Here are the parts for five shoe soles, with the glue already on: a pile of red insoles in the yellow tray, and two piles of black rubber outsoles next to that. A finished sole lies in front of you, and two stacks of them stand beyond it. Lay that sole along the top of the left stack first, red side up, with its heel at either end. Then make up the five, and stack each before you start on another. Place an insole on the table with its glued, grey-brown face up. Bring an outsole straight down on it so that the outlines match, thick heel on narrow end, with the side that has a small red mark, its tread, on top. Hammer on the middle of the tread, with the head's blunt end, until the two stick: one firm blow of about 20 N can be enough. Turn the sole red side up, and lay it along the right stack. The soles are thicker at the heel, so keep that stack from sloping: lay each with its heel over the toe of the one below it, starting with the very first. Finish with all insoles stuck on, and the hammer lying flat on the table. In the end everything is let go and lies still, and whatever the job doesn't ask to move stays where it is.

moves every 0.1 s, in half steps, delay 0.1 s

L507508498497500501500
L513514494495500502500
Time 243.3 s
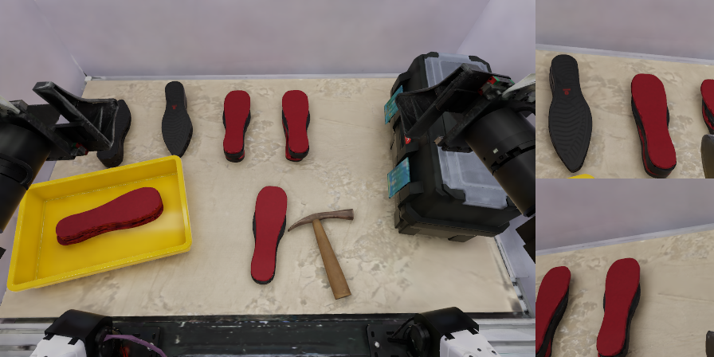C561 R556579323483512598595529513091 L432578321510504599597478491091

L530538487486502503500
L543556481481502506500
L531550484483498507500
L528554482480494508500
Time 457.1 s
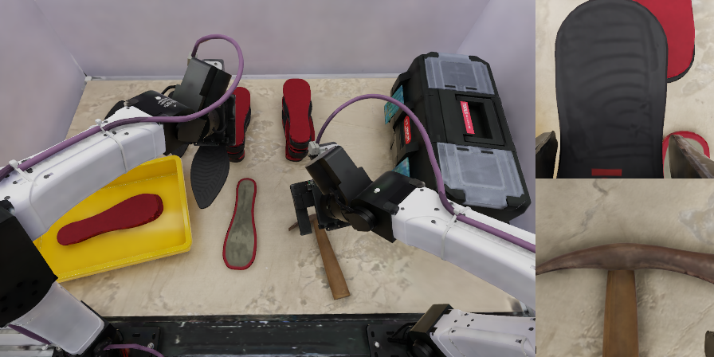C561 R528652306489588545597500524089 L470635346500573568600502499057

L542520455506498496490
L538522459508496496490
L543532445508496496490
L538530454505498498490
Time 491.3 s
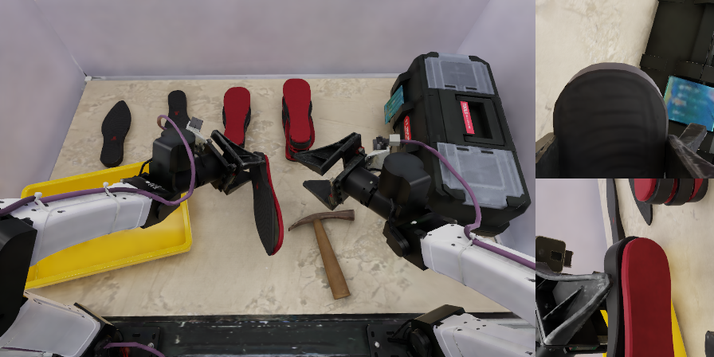C561 R515632325439527574521596482090 L493638333569536562530407521051

R469482514492526540500 L528450504500498434490
R462478512497522533500 L523458500498500440490
R459476509502516524500 L520462497501502451490
R462476510505512517500 L515466495503504463490
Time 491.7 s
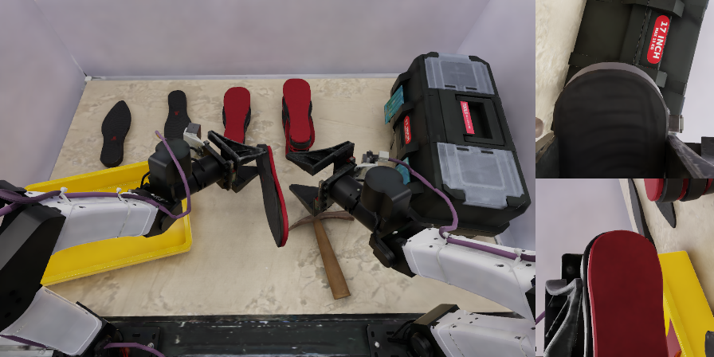C561 R509633325441524577508597476090 L495635334573523565510403523051

R469476510506510513500 L513474494502504471490
R476474513507508509500 L511484493501506479490
R478470513507506509500 L510496491499506485490
R476466515510506508500 L508504490498506489490
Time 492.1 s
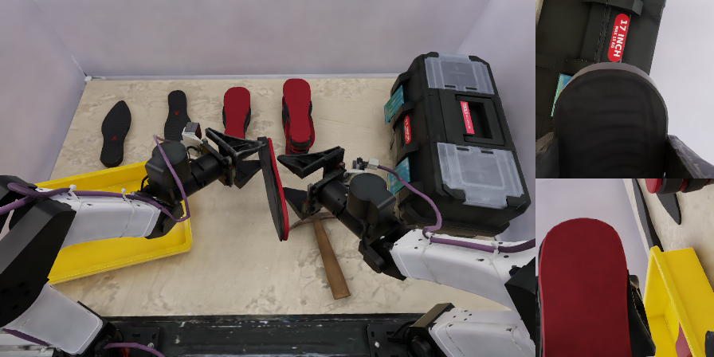C561 R506635324443525578506596474090 L496631335574515566502402521051

R474464514510504508500 L509508488497506490490
R468464512510502508500 L508506490498506493490
R474464512510502508500 L507498492502504494490
R478464513510502508500 L506488496504502495490
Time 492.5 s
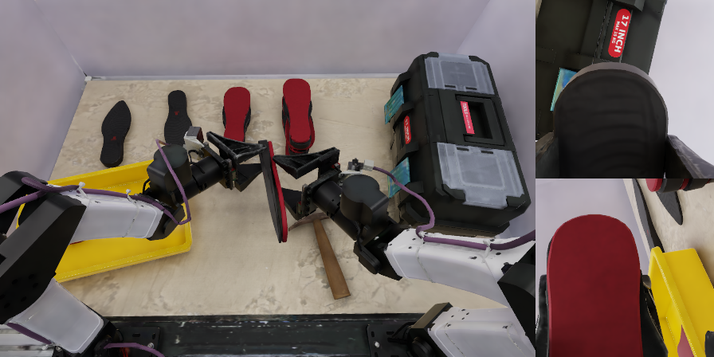C561 R503634324443524579505596474090 L496633334575515564499403524051

R479466512508502507500 L503488497
R481466512508502507500 L500496500
R483466511508502507500
R486472510509502505500
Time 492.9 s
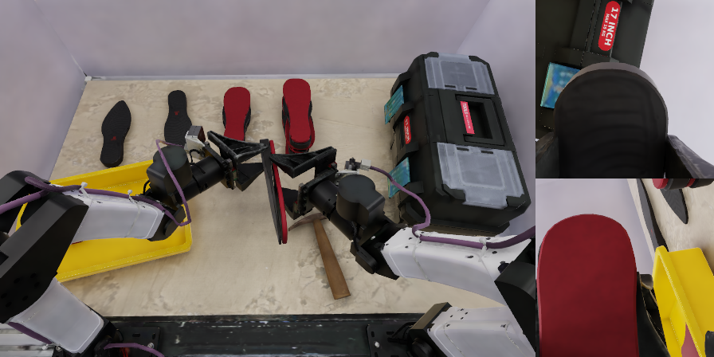C561 R502634324443523579505597475090 L497631334576512564497402521051

R488472510509502505500 L499504502
R488472510509500505500 L499504502
R488470510508500507500 L499504502
R488472509507500505500 L499504502
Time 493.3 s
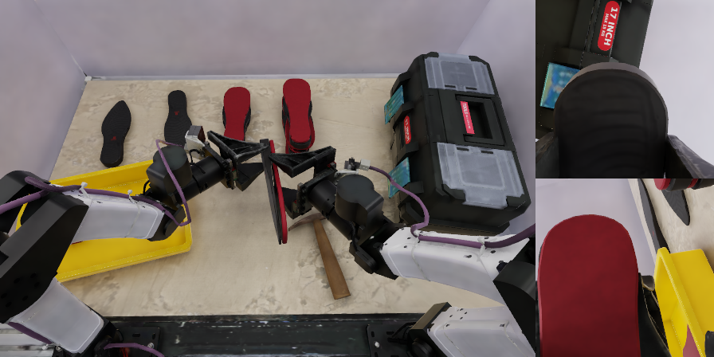C561 R501633325444522580504597475090 L497631334576512564497402521051

R492480505505500504500
R497490501
hold
hold
